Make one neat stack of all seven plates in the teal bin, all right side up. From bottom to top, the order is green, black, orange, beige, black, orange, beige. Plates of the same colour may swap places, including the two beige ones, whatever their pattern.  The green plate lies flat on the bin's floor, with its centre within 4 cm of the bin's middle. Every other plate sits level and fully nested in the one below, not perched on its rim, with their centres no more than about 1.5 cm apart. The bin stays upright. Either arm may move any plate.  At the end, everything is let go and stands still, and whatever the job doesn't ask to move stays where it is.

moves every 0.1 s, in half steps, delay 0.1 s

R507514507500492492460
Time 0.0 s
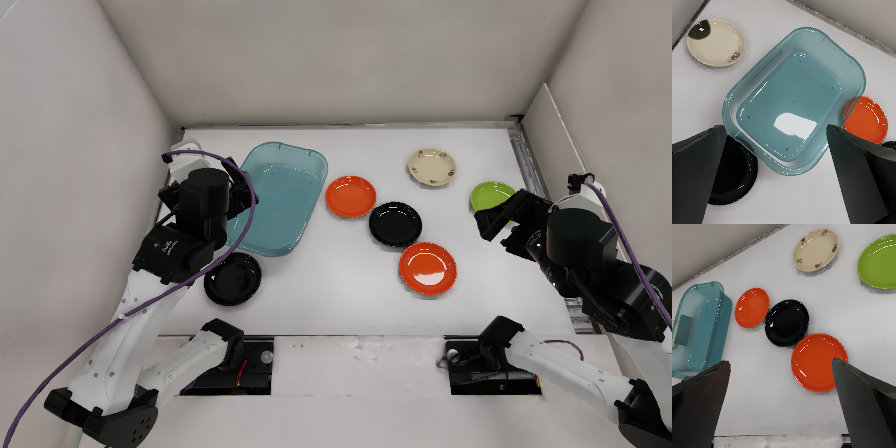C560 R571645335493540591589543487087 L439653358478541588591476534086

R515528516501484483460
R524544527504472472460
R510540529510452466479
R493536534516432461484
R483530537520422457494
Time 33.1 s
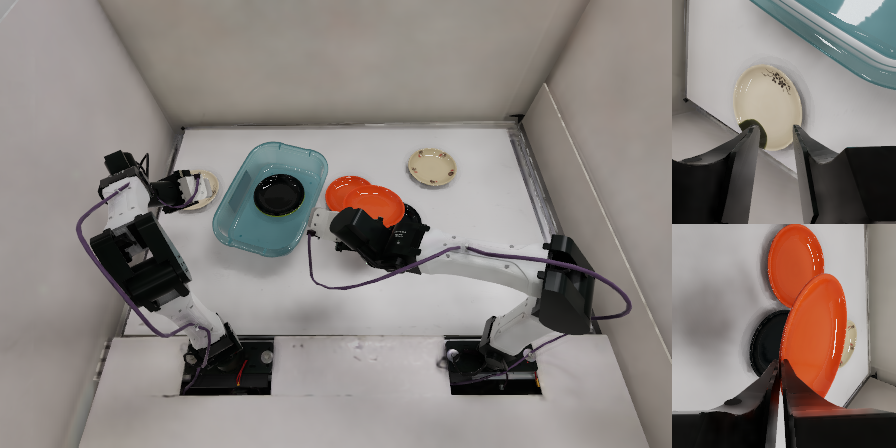C560 R510686357472565570524434571004 L402698389544568558525553419028

R401456555509484513497 L494578500492492488500
R414460546509486513497 L499570496489492488500
R416462544508486512497 L502564496491492490500
R414460546508486512497 L503558497491494490500
R400454553508486512497 L501560499491494490500
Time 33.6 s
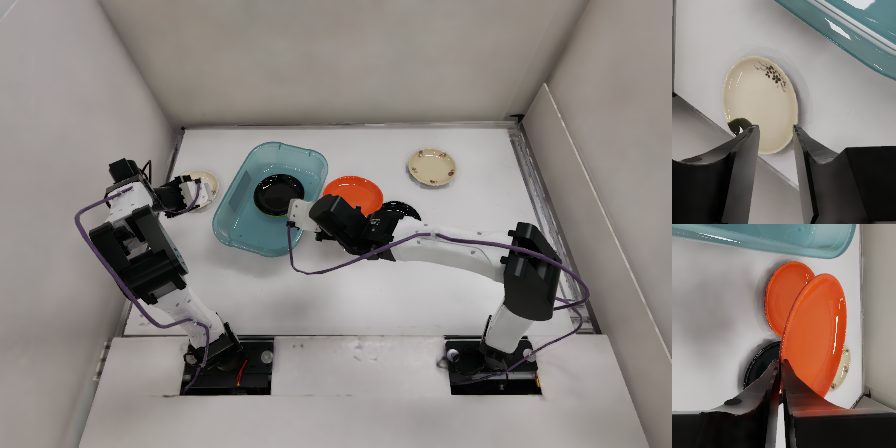C560 R498687364469565570521433571004 L400705392543568560528553420028

R419460544508488512497 L505560493489494488500
R420464543508486509497 L506556492491496490500
R420466543508486509497 L509550492491496490500
R405462554508486509497 L509550495491496490500
R422466542507488507497 L510550491489496491500
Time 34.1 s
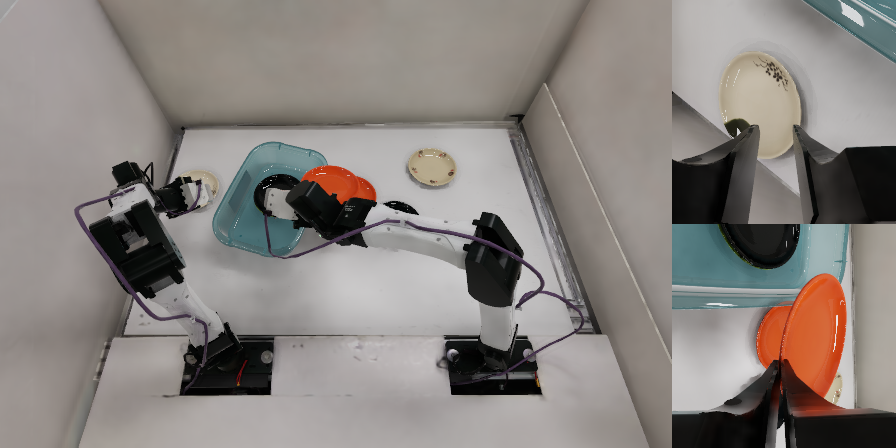C560 R484686373465563569518432571004 L398710394542567561529554421028

R427474539505486506497 L513544488489498491500
R429480538506486503497 L514536482489498491500
R416480547505484506497 L514534479489498491500
R429480538505486506497 L514534479488498490500
R436496534504486504497 L517534480488498490500
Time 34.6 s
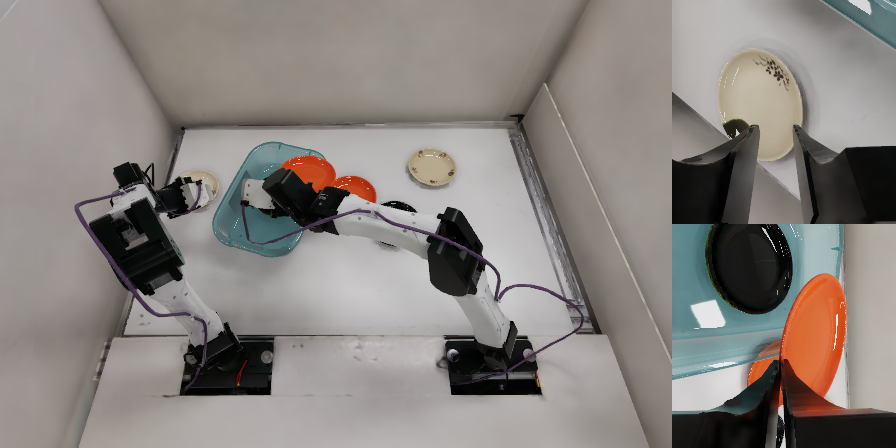C560 R470688382461561569516431570004 L397712395542567561530554421028

R438504532506486503497 L515532481489498491500
R425508539507486505497 L512522484490498492500
R436502531505486506497 L506508492496498496500
R445510520504488504497
R457508512504488504497
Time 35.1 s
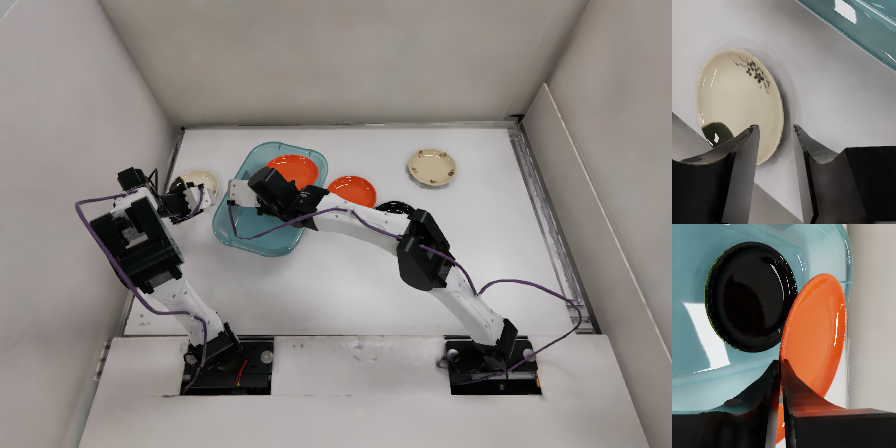C560 R460697388459561567511430571004 L399716393544568559533549419028

R456500511505490509497
R457500509507490510497
R457490509508492512497
R457480506508492515497
R459470505509494516497
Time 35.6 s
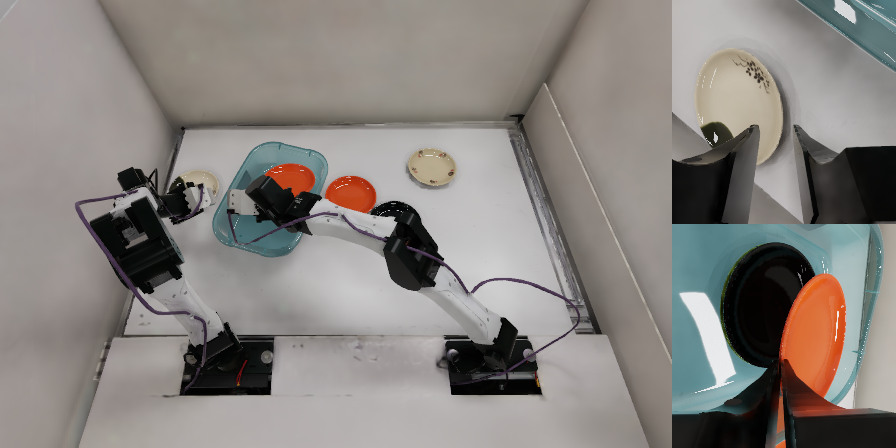C560 R457706390460564565507431572004 L399716393544568559533549419028

R460466501509494516497
R462466500509494516497
R460470498508494515497
R461476495508494515497
R462480494506494513497
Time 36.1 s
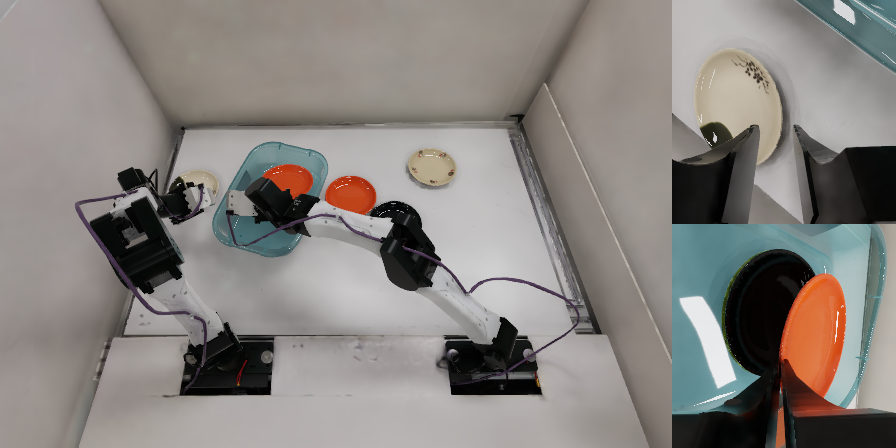C560 R456709390459563566508431572004 L399716393544568559533548419028

R464472493506494513497
R466466493506494513497
R466464493506494513497
R466464493508494512497
R468464491508494512497
R468464491508494512497
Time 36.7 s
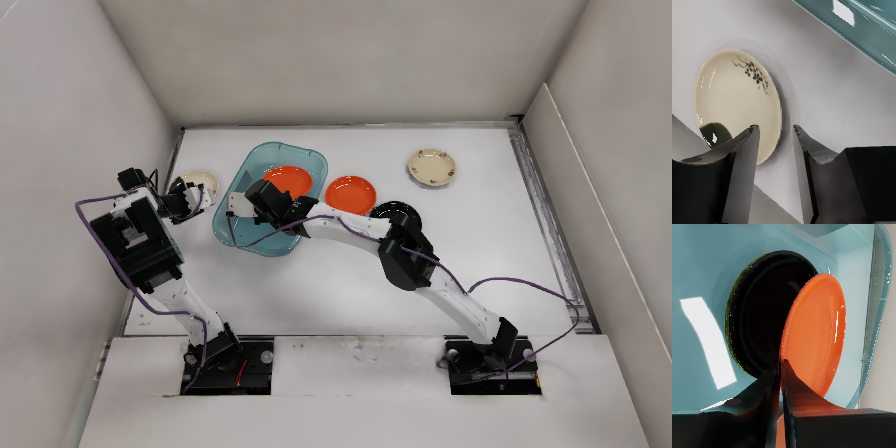C560 R455710391459563566508431572004 L399716393544568559533548419028

R471466492507494510497
R478470496505494509497
R487474501504496507497
R494484505
R501490504
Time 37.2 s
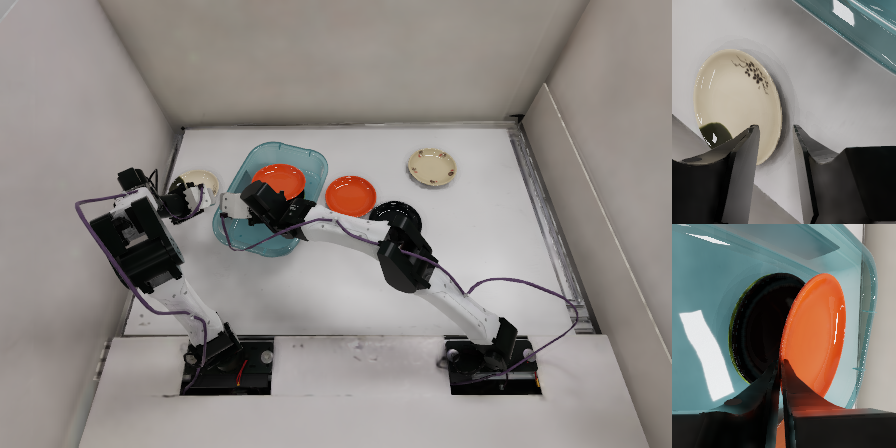C560 R451707389454559566509429570004 L399716393544568559533548419028

R503492503
R503492503
R504492504
R504492504
R506492503
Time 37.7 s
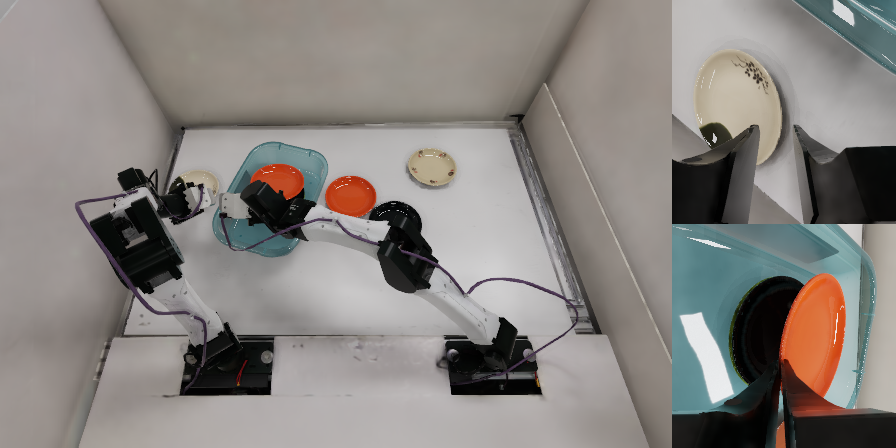C560 R451707389453559566509429570004 L399716393544568559533548419028

R506492503
R506494503
R506492503
R504494502
R504494502
R503494500
R503494500
R501494499
R501494499
R499510499496500501497
R499528499492500500497
R497548497487498501497
R493562495484498501497
R495568491483498499497
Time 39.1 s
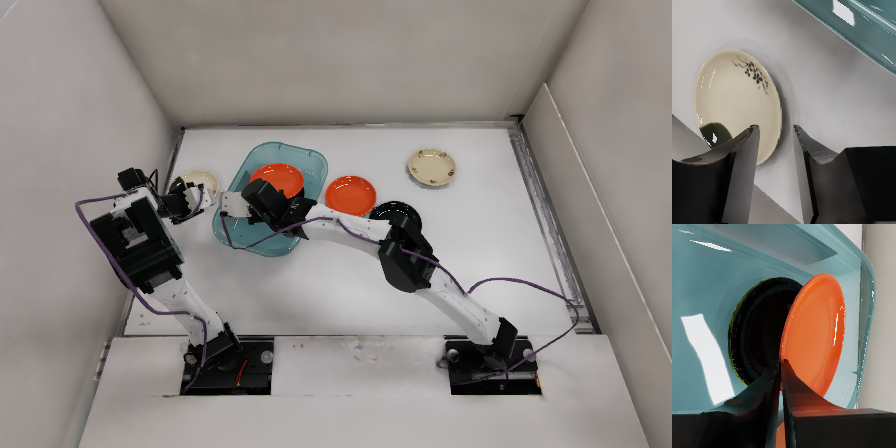C560 R450706389452559565509430571004 L399716393544568559533548419028

R496574490482498501497
R498582486479498498497
R498592483476498497497
R501596483479498495497
R502600485482500492497
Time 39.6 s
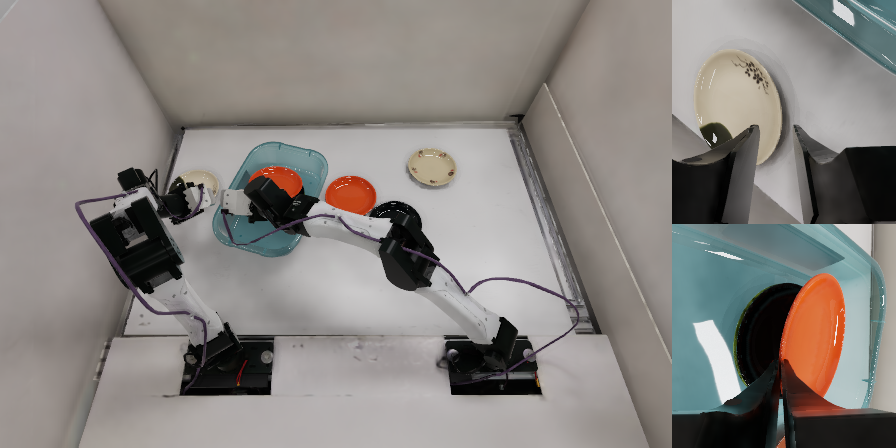C560 R450707389448560560511434575004 L399716393544568559533548419028

R505600485485500489497
R504596483486502491497
R503594476488502490497
R500588473489502491497
R497580476490500492497
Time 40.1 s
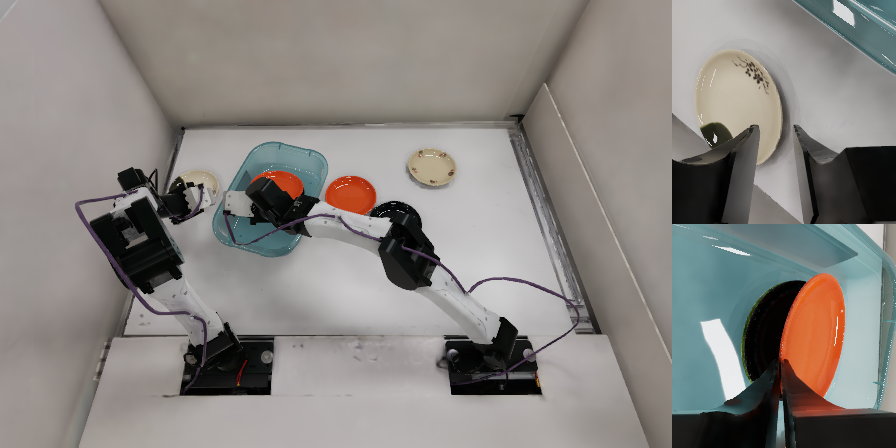C560 R450710388448562559510437577004 L399716393544568559533548419028

R493572471492500494497
R489564467492500494497
R490562466492500494497
R490562463492500494497
R492560461492500494497
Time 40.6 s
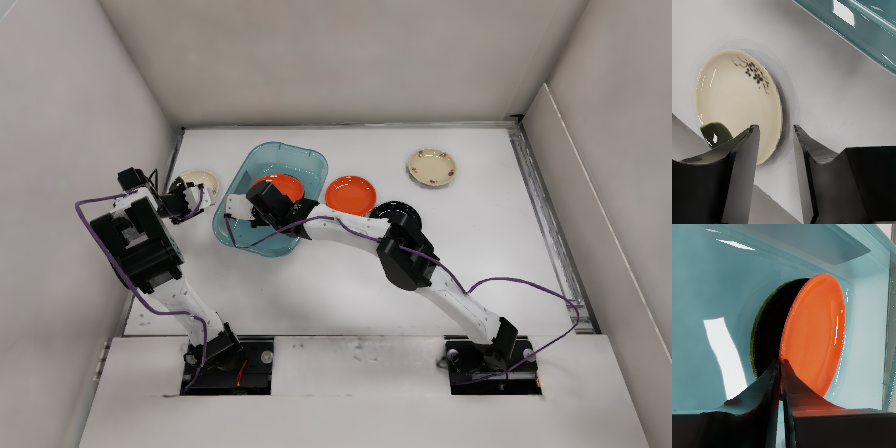C560 R450713387448563558510437577004 L399716393544568559533548419028

R494558467492502494497
R497554473492502494497
R500550476492502494497
R500550479492502494497
R500550479492502494497
R501550477492502494497
R500550479492502494497
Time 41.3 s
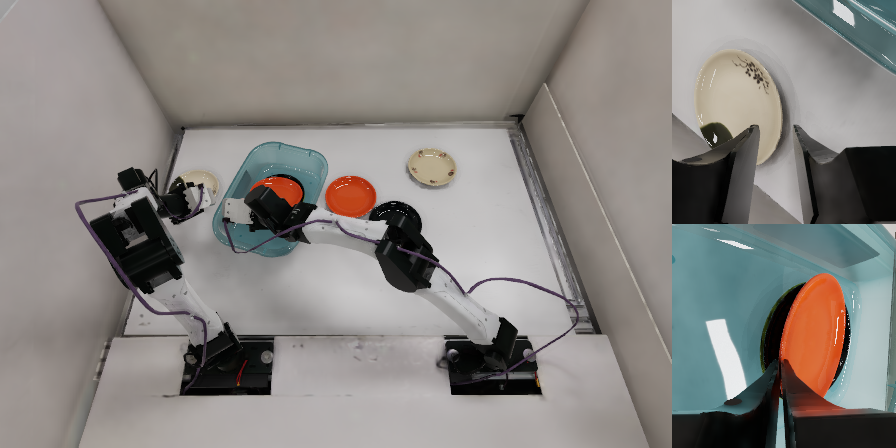C560 R449714386448563558510437577004 L399716393544568559533548419028

R501548480493500493497
R502546482490500492497
R503546486492498491497
R506544489492498491497
R506542489490498492497
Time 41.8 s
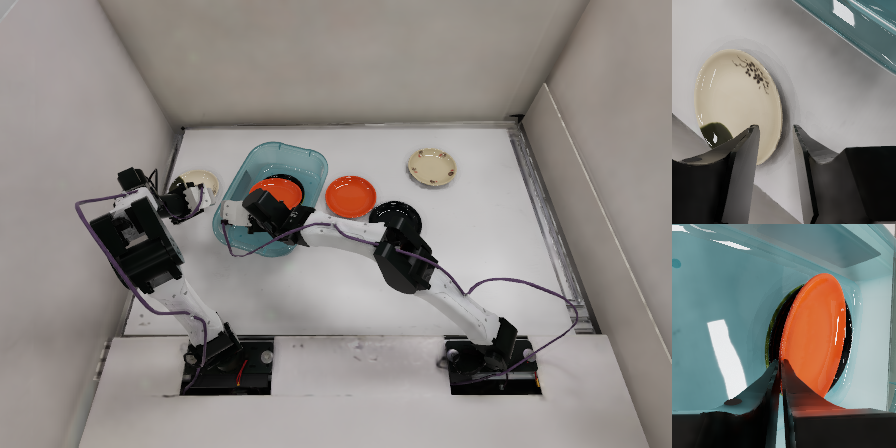C560 R449714384449562560512436576004 L399716393544568559533548419028

R508540490490498492497
R507536493492498494497
R507530493492498494497
R509524495492498494497
R509522495492498494497
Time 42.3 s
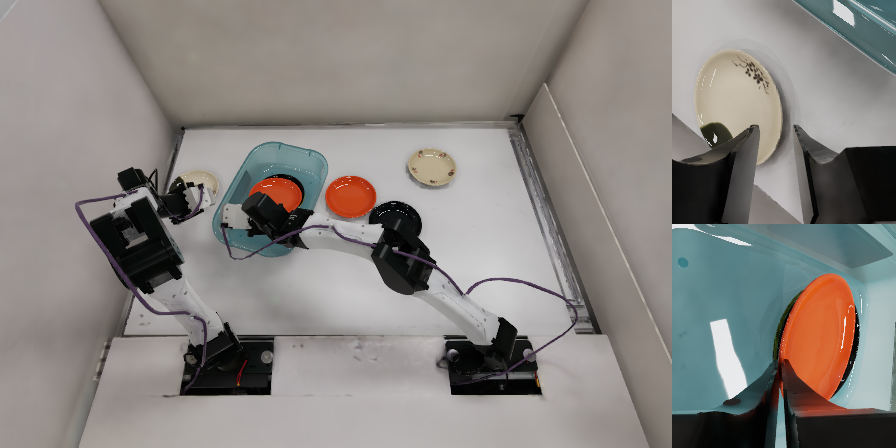C560 R448716384449563559511436576004 L399716393544568559533548419028

R509522495493498495497
R510514502493498495496 L500512506
R512506508493498495497 L499524511
R513504515493498495508 L496534517
R515502522493498495500 L496546522
R514502525493498495514 L497556524
R511490530 L499560523
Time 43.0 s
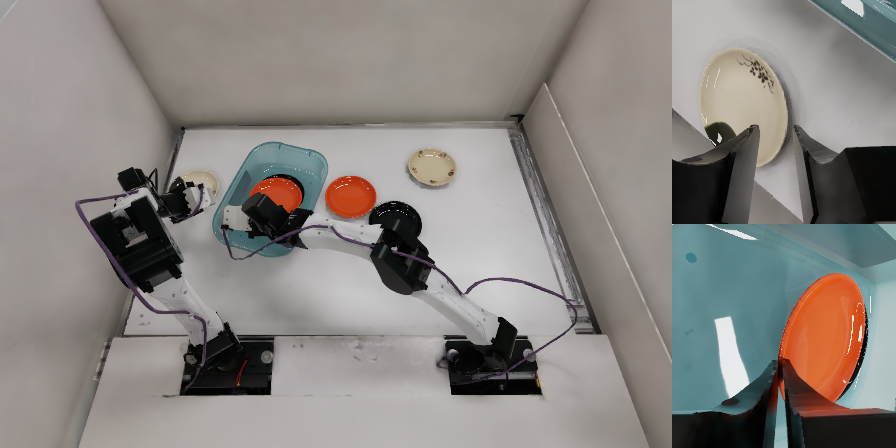C560 R448719383450565557508439578007 L398717394543567560533550420028

R511484527 L500552521
R508472530506502503493 L498542518
R507464529508502503500 L498534515497500500495
R507462529508502503500 L498532515496500498495
R506460527508502503516 L498530515496500498490
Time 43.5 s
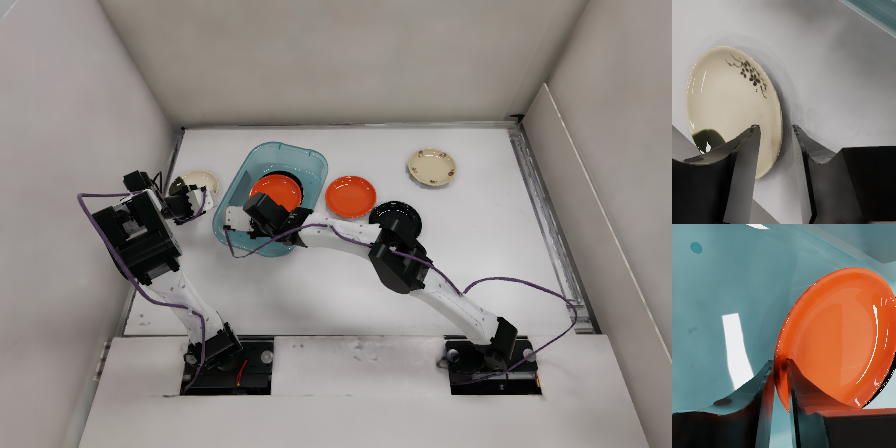C560 R449722383450568554507442581012 L398723396544568559532550419025

R507458526508502503516 L498528518497500500493
R506452524508502503519 L495522521500500500489
R506446524511504503507 L493518525500498500493
R507434523511504503505 L492518527500498500492
R506424522511504503500 L492520527
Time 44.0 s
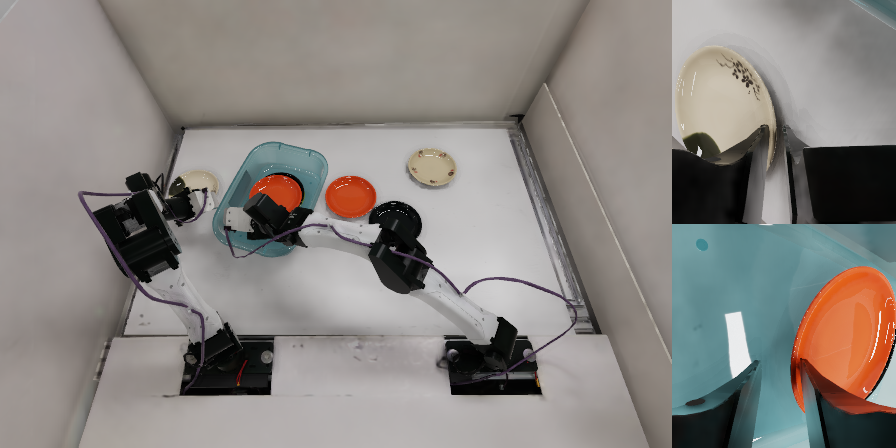C560 R449723383451569552506443582034 L398725396544568558533548419010

R512404519511504503494 L495520524500500500490
R515384516513504505494 L495520521500500500494
R522358515512504508495 L496520517497500500495
R518358516514504509500 L498520515497500500495
R523334514515502511500 L498520513497500500495
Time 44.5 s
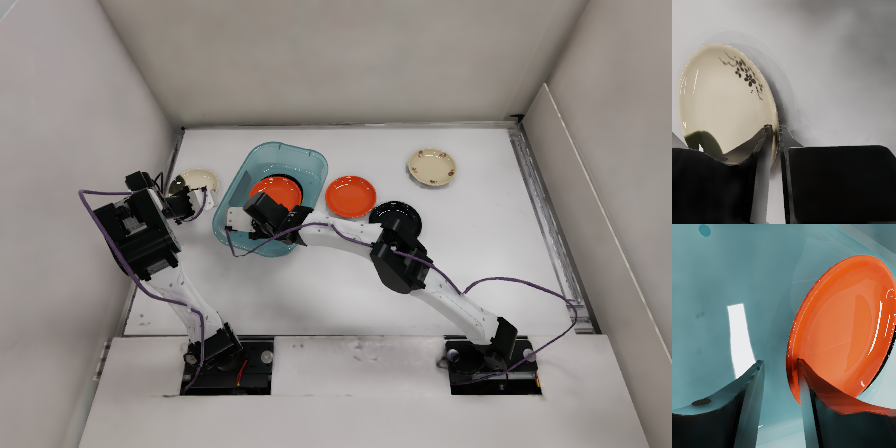C560 R452722381454573551505445583029 L397725398544567559532550420005

R513342520518502514500 L499520511
R506348524520502517500 L500520508
R500358530520502519500 L501518501494498500495
R504348529522502521500 L502518493493498498495
R503352530523502519500 L503518489492496497495
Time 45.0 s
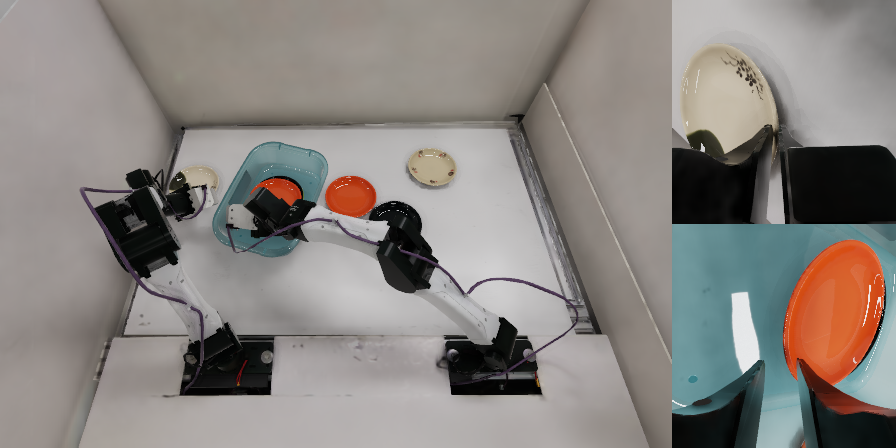C560 R454718379456576549503447585028 L397725401544566560531552420005

R501350531524502521500 L503518489492496497495
R498356534524502521500 L503518489492496497495
R517346528523502519500 L503504489493498498495
R519354526522502518500 L502504487493498498495
R517356528522502518500 L502504487493498498495
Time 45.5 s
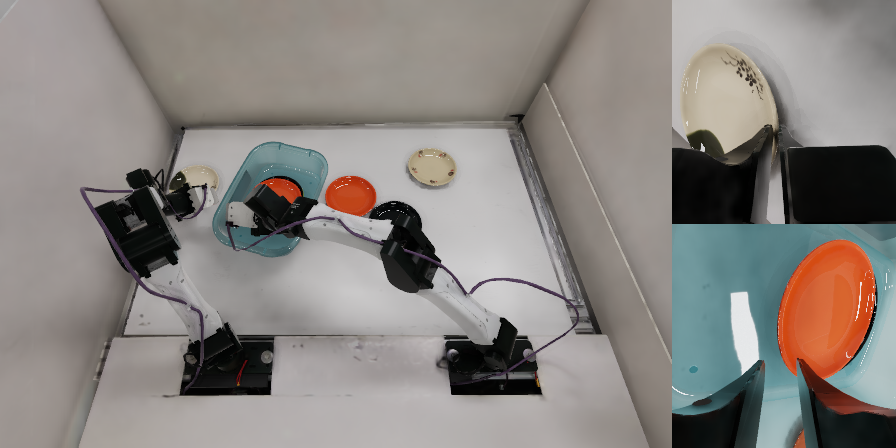C560 R456714379456576548503447585028 L397725401544566561531552421005

R504356534524502521500 L502504490493498498495
R521350532523502519500 L502490490493498498495
R523360531523502519500 L502490490493498498495
R521360532523502519500 L502492490493498498495
R507360537524502521500 L502494490
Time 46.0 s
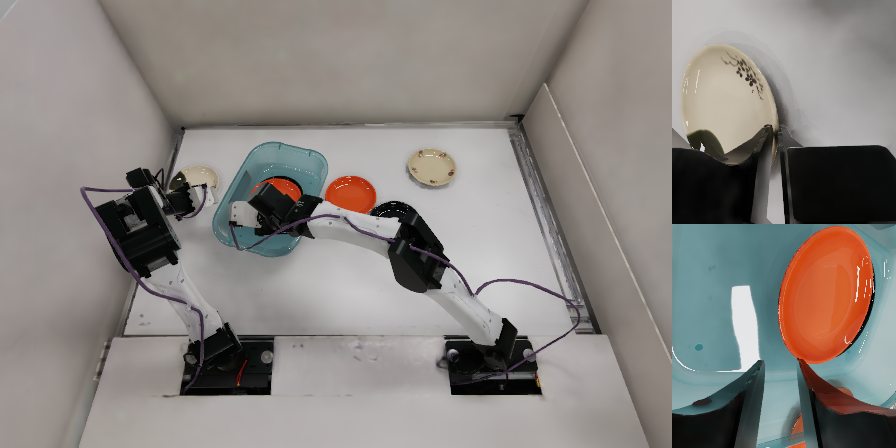C560 R459710376456576548502448585028 L397725401544567560532551420005

R511356536524502521500 L500486492
R538360527523502519500 L502462490
R538360527523502519500 L502462490
R530360530524502521500 L503464492
R502358541529502525500 L503468492
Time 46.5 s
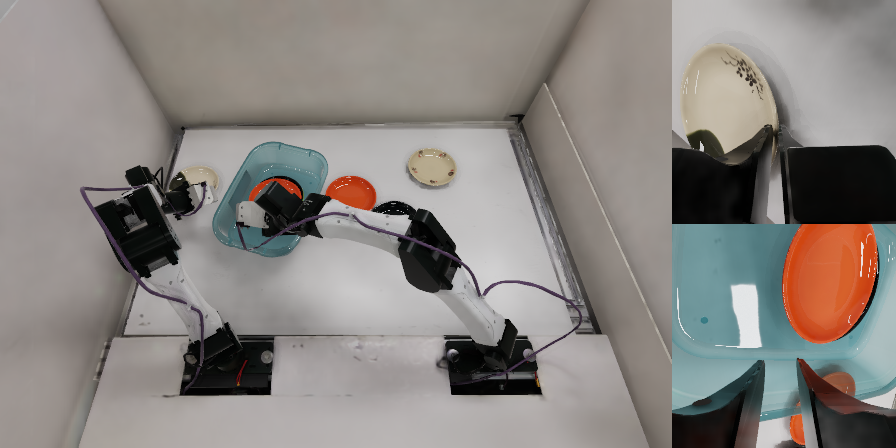C560 R464708375458578547502449586028 L397724401545568559532549419005

R524370532527500524500 L505444493
R546376521526500520500 L506426495
R569372513526500520500 L510398493
R543358523529500525500 L509404498506500503495
R550368525530500524500 L511388503510500505496
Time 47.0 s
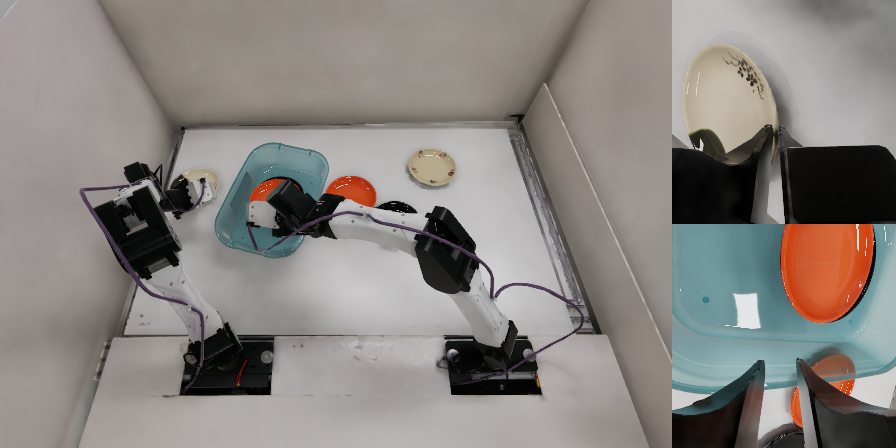C560 R471704372457577547502449586028 L398721399546570555534543417005

R556386522527500521500 L511372509514502506496
R547400522526500517500 L506384513517502506496
R549394518529498520500 L511372515521506508497
R547386519530498524500 L517368509521510508497
R569394510530498521500 L524358511524514508498
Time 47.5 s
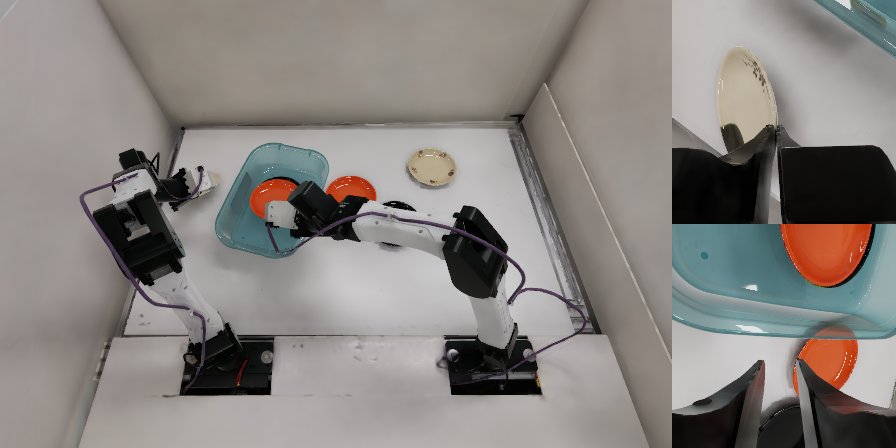C560 R483703369457577547504449586028 L401710398546571553535540416003

R546390521530496521500 L518370514525514510498
R541394522531496523500 L534374510528518510498
R544404519531496523500 L549382507531522510498
R565422509527496518500 L568378506531528510498
R569424505527496518500 L582380510536530510498
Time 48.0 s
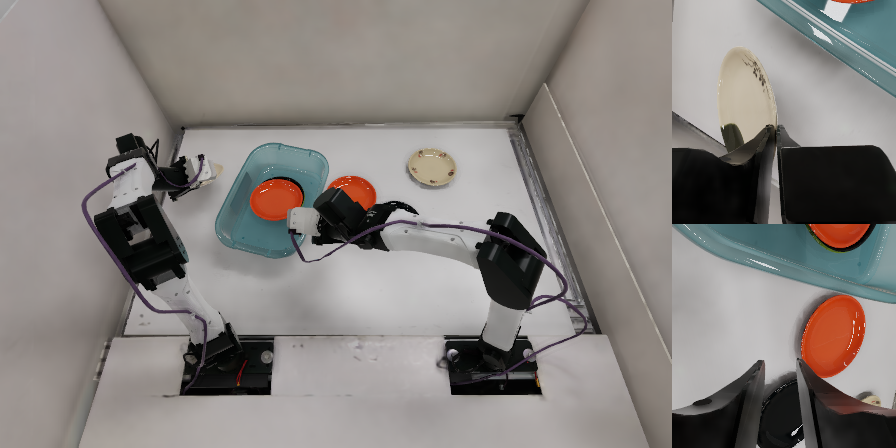C560 R497703363456577546503450586028 L408698397549571550529541414003

R563420507530496521500 L590386510539532510498
R561428507532496520500 L594398509538530509498
R537426517532496520500 L568420506534524507498
R535434517530496518500 L566438505532522506498
R537438517530496518500 L569450505531522504498
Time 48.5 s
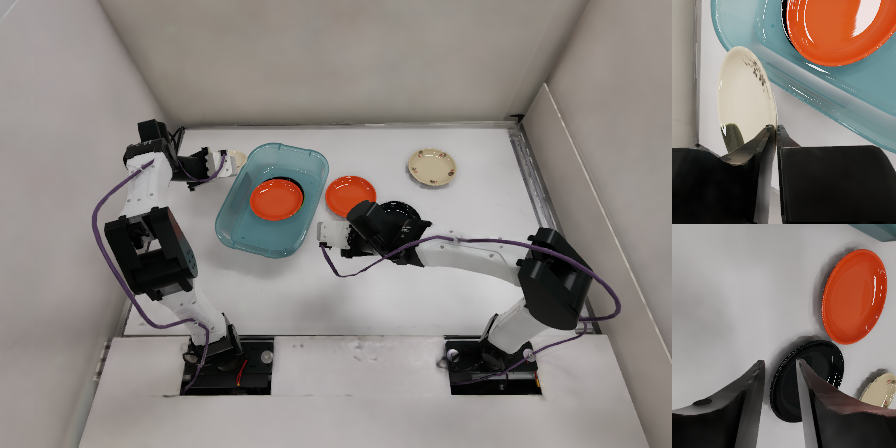C560 R510704357455576546504450586028 L423689397554569548516548414003

R553452508529496517500 L585452507534526504498
R539442516529496517500 L569442513537522505498
R533442519532496517500 L566444516539520505498
R533448519532496517500 L563448516539518505498
R549464509530496516500 L580456514539522505498
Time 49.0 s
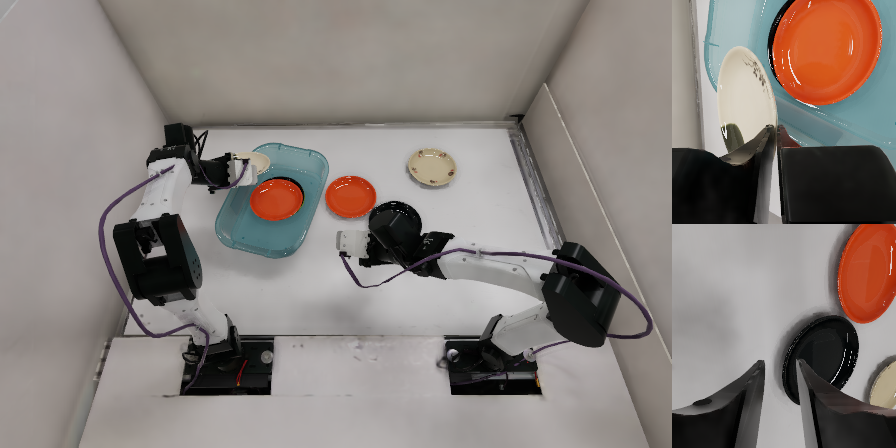C560 R520708353454576546504450586028 L436691396559568544505551414003

R556472511530496516500 L584472515539526505498
R552472518532496517500 L576488518541526503498
R536468524532496517500 L551490521541520503498
R518466535530494516500 L532494520541516503498
R502460544532494514500 L519490524541514503498
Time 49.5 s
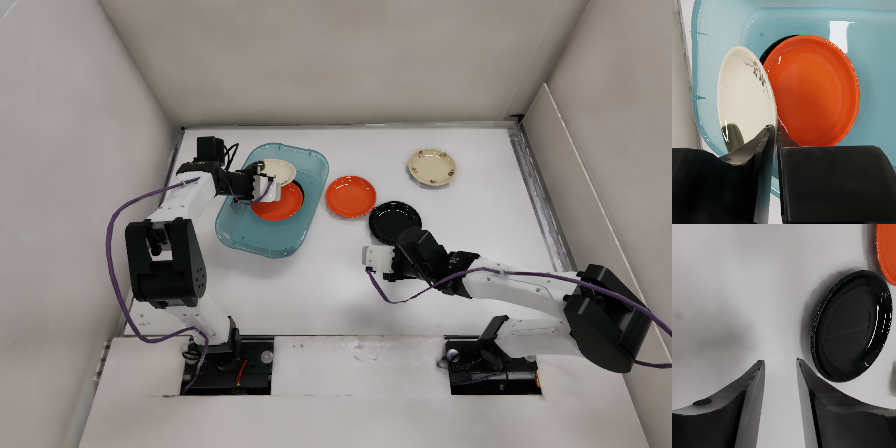C560 R534716347454576546505450587028 L451699393564567538494554416003

R496458549532494514500 L510488523540512502498
R495458548532494514500 L510482523538512503498
R494458546531494513500 L510474526537512502498
R489460548529494511500 L509472524535510500498
R489460550529496508500 L505472523534508502498
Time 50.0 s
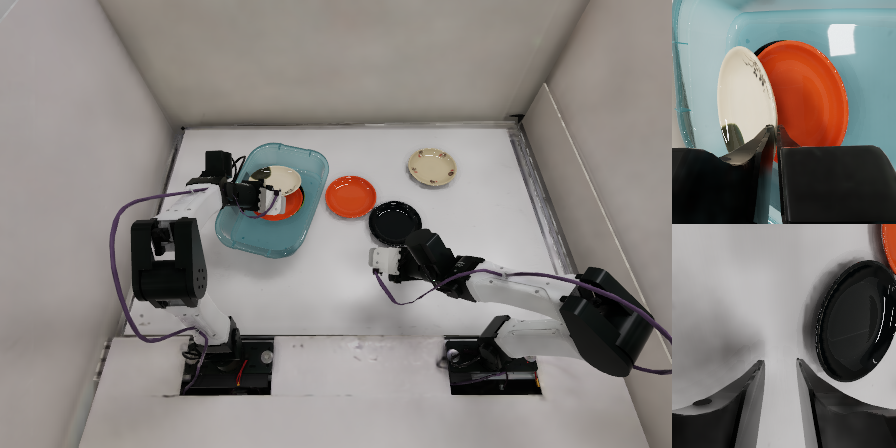C560 R537719348452574547506450586028 L453706391565566539491557418003

R488460552529496508500 L503474521531508501498
R489460553529496508500 L503472521530508500498
R490460552529496508500 L503470521530508500498
R489460553529496508500 L502472520530508500498
R489458550529496508500 L503472519527508500498
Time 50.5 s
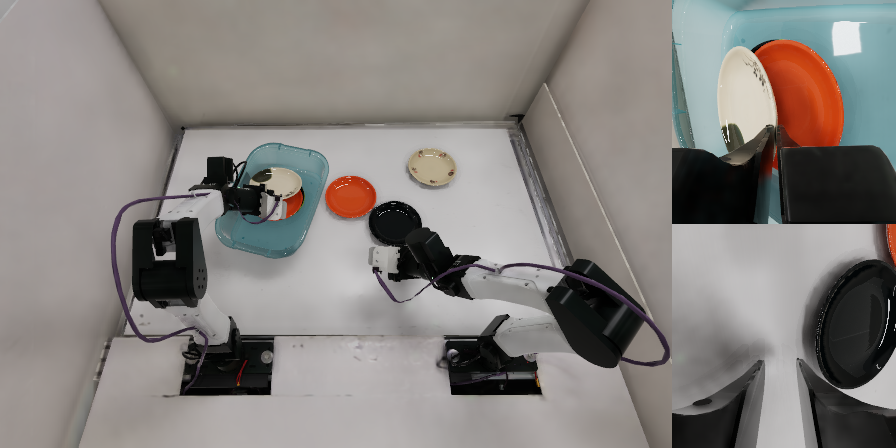C560 R537722350451574546506450586028 L453709391565565540490559420003

R488452546529496508500 L503466521527508500498
R488448543529496508500 L503464521525508501498
R490446542529496508500 L502464520524508500498
R491448541528498507500 L502464520524508500498
R492448539528498507500 L502464520524508500498
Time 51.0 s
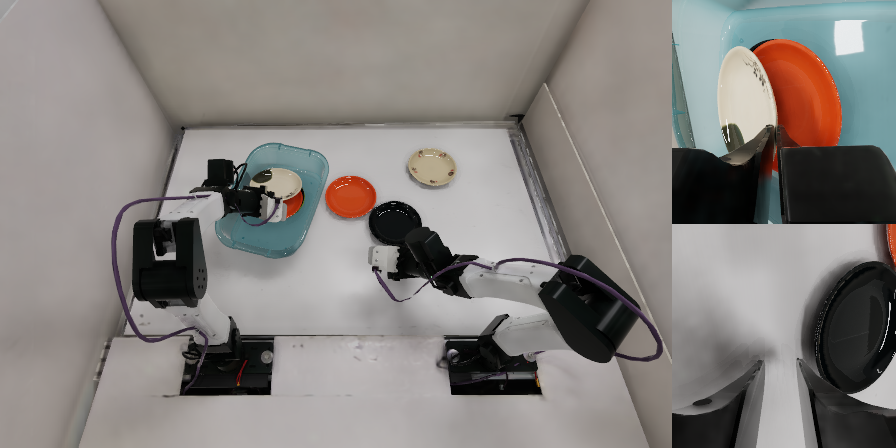C560 R536723352450573547506449586028 L453710391565565540490560421003

R493452536525498507500 L502464520524506500498
R493456531522498507500 L503464519523506498498
R495468521517500504500 L502468514518504499498
R497482511510500502500 L504470510514504498498
R500496503 L503474506510502499498
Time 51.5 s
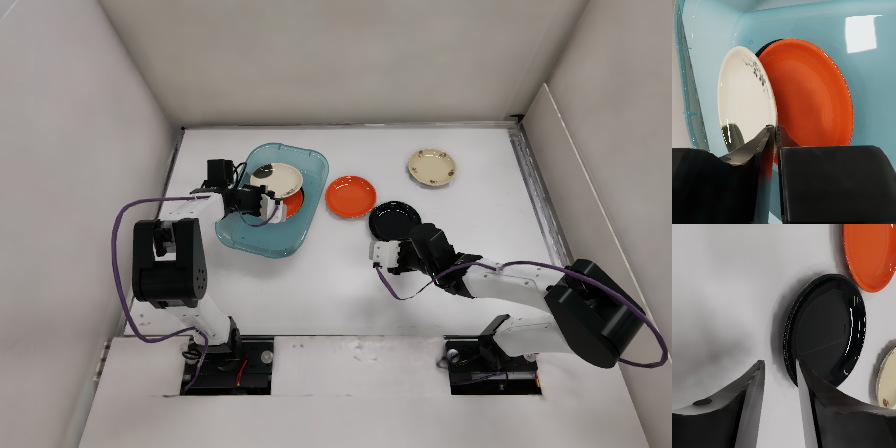C560 R535717356447566554506440580028 L454708393565562543487565425003

R503502500 L501484501
R501504499
R503504497 L499504499
R502504496 L499506499
R500504497 L499506499
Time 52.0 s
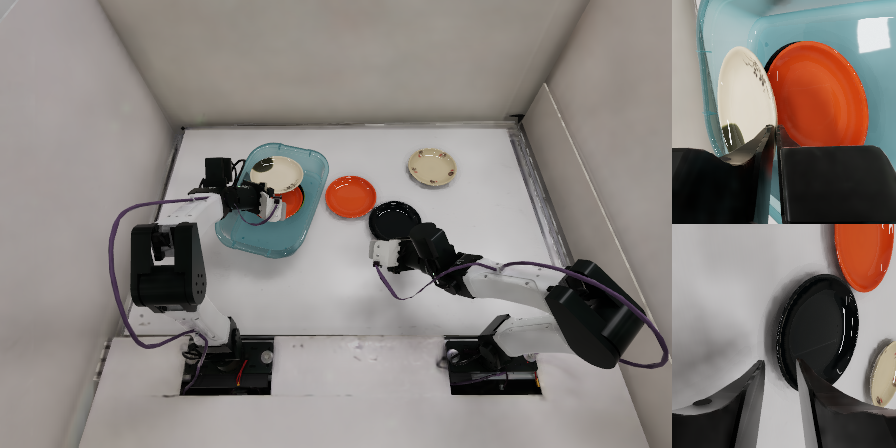C560 R535716357447565555506438579028 L454705393566560545487568428002

R500504497 L499506499
R503504497 L499506499
R501504499 L499506499
R501504499 L499506499
R500504497 L499506499
R500504497 L499506499
R500504497 L499506499
R501504499 L499506499
R501504499 L499504499
R501504499
R501504499
R501502499
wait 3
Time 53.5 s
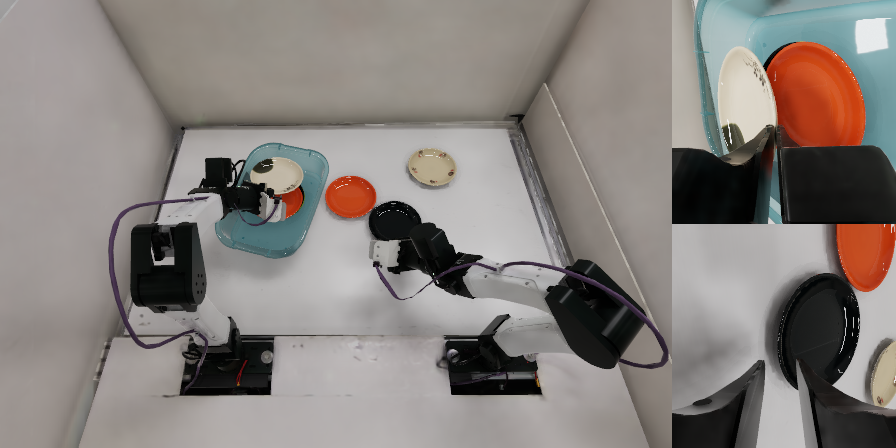C560 R535717357448565555506439579028 L454705393566560545487568428002

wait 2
L499510484497500500498
L496518469494500500498
L494528449492500500498
L491528440493500501498
L494508454
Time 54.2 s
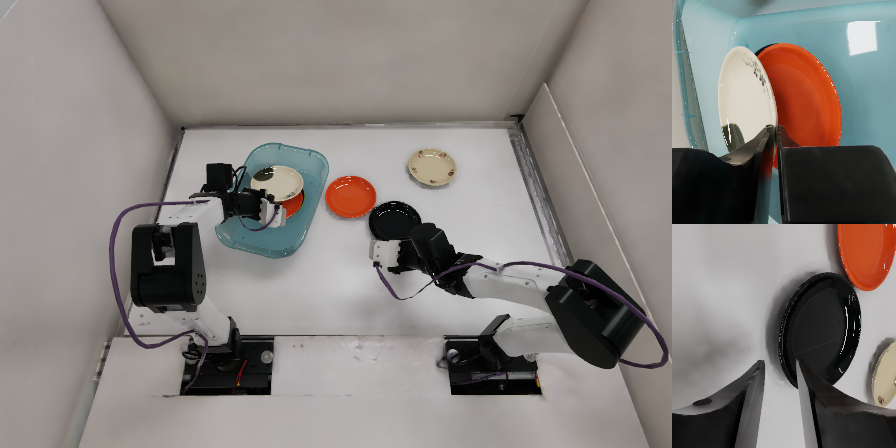C560 R535717357448566555506439579028 L454710389566562542487564424002

L496502471501502501498
L497512479
L497518481
L499518487
L502516493
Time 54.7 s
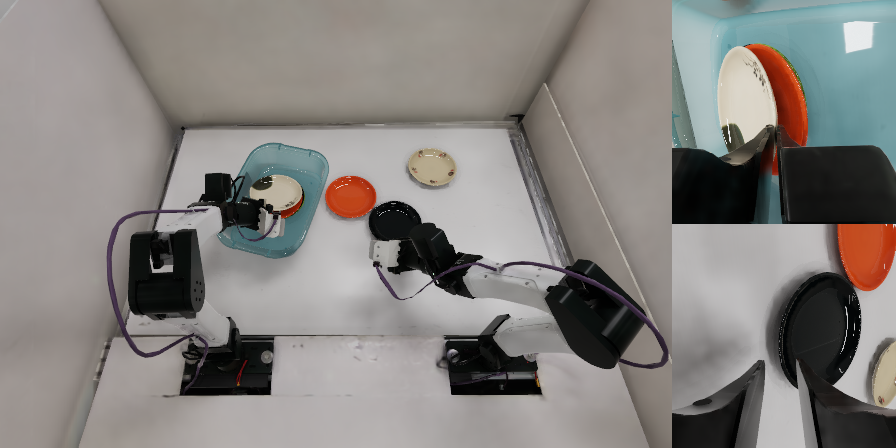C560 R535717357448566555506439579028 L453713384566563541486564424002

L504514499
L504514504
L504514504
L504512507
L505506512
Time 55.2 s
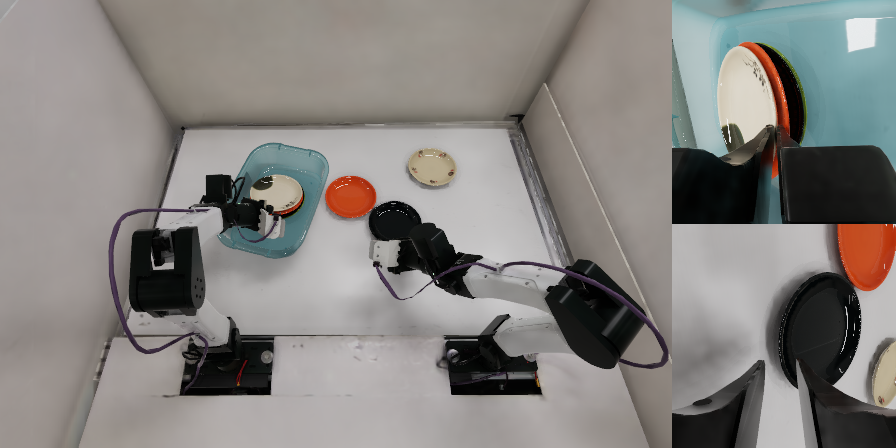C560 R535717357448566555506439579028 L453714385566563542486565425002

L505506509
L505506509494498500498
L507506507494498500498
L505504506494498500498
L506504503494498500498
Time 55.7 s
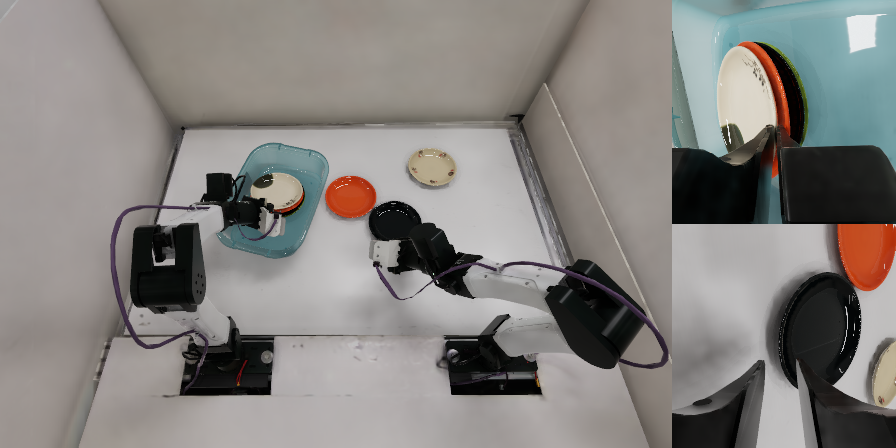C560 R535717357448566555506439579028 L453714387566562542486565425002

L504504499493498501498
L504506499493498501498
L504506499494498500498
L503506497
L502506496
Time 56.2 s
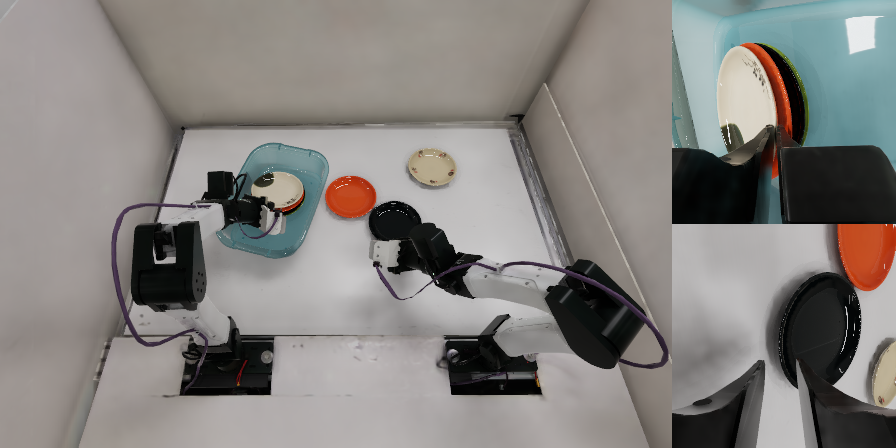C560 R535717357448566555506439579028 L453714388566562542486565425002

L502506496
L500506494
L500506494
L500506494
L500506494
L499506496
L499506496
L499506496
L499506496
L499506496
L499506496
L499506496
L499506496
L499506496
L499504496
L499504496
L499504496
L500504497
L499506496499500501514
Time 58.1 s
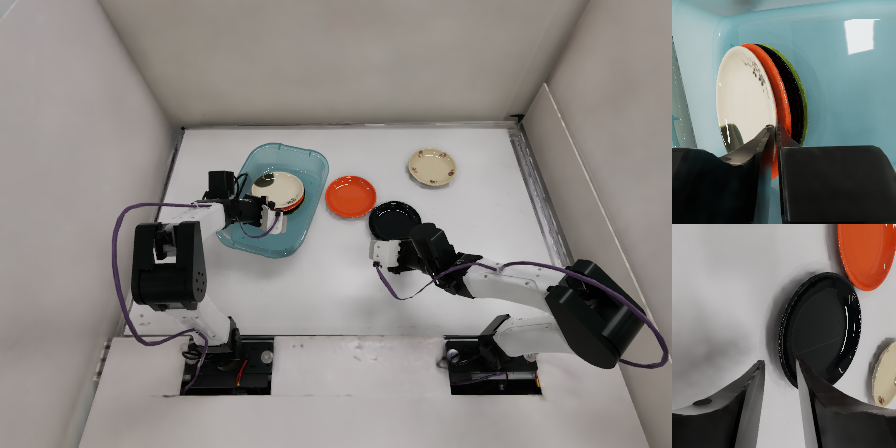C560 R535717357448566555506439579028 L454714388566563542487564424002

L499508493499500501506
L499510490500500500505
L501496501510502499500
L500494503511502501500
L500494500511502501500
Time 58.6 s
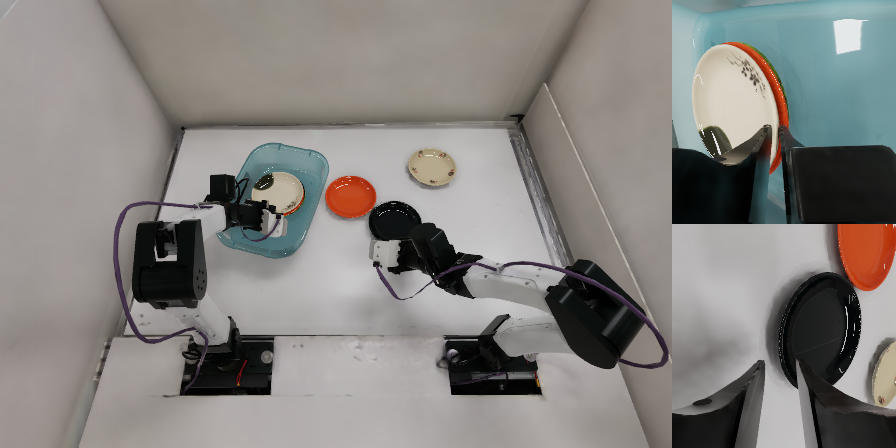C560 R535717357448566555506439579028 L453718385565565539488560421007

L499490501508502500510
L500486503508502500510
L499482501508502500518
L499480499508502500512
L499476496508504500515
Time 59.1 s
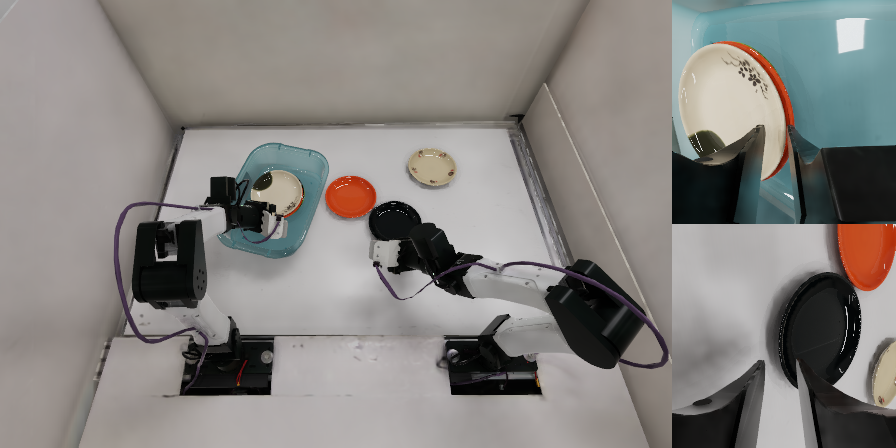C560 R535717357448566555506439579028 L453719385565565540488561421022

L498470491507504499508
L498460489508504500505
L497442500516504499500
L502428526508506503466
L505426547497508506466
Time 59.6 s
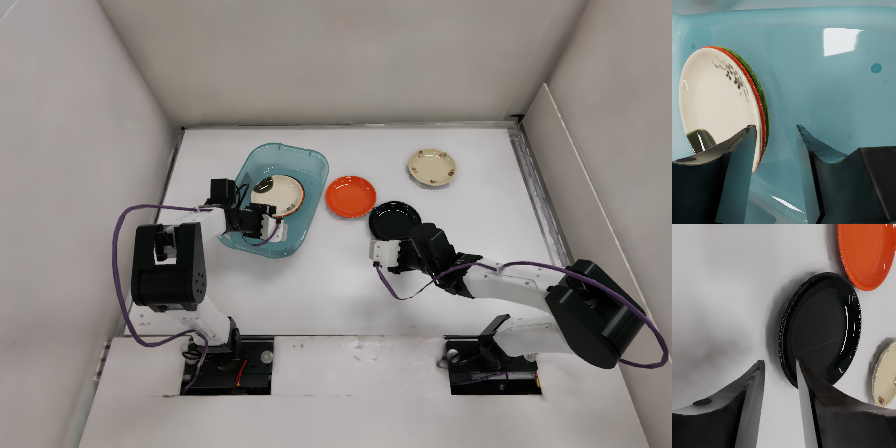C560 R535717357448566555506439579028 L453719380565568534488554417021

L508432571485512508479
L512448578477514510500
L516478562466516510500
L515494549461518511500
L514506539460518509500
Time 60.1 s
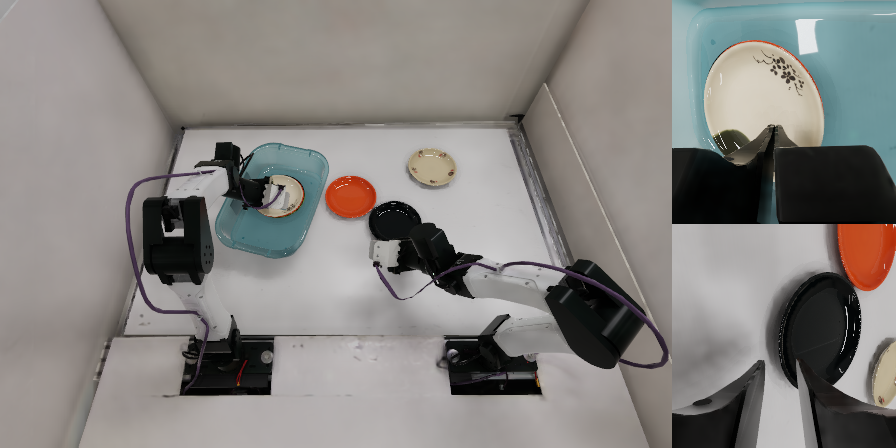C560 R535717357448566555506439579028 L454714393562576520483538409000

L510516532460518509500
L509522516474514507500
L508524506487512504500
L507514499500510500500
L506510503506510497500
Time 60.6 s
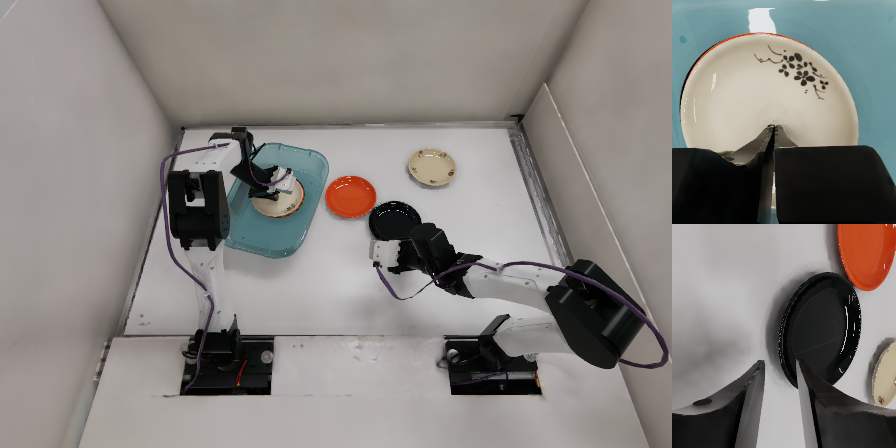C560 R535717357448566555506439579028 L455721399559581499478516404000

L506514503506508497500
L507518505507508499500
L506518500506508497500
L503518497504508499500
L501516489504508499500
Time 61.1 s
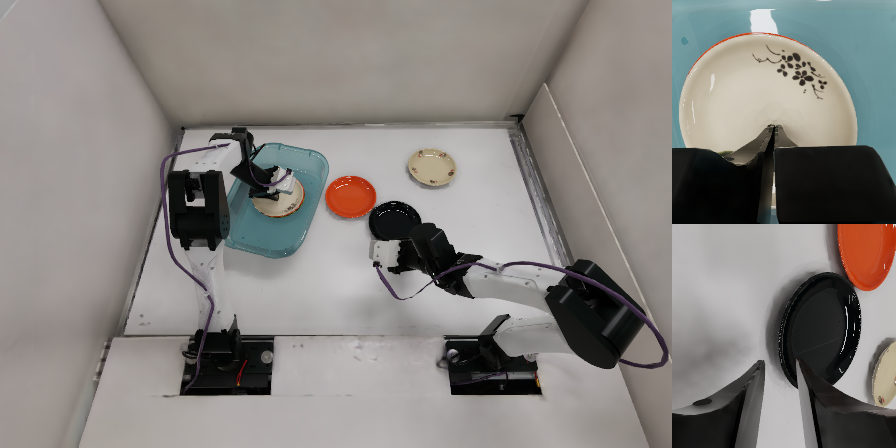C560 R535717357448566555506439579028 L456721400559581500477517404000

L498516480503508500500
L494516470503508500500
L492516461500506500500
L491516454497506500500
L488516451493504501500
